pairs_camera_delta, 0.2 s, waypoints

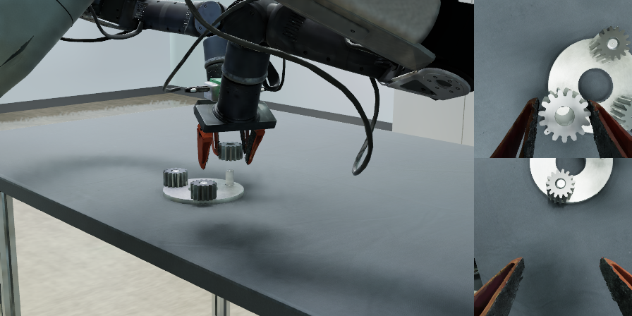R -14 2 1095, -16 79 59, 93 -8 35, 65. L -11 -17 1283, 10 98 -19, -97 5 -23, 42. Camera 353, 0 -97 -23

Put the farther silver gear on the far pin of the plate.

R: position x=+2 y=+1 z=-7 rotation rx=+0.0 ry=+0.1 rz=+0.1 grip=+1 | L: position x=-3 y=+12 z=+0 rotation rx=-0.5 ry=+0.1 rz=+0.8 grip=-42
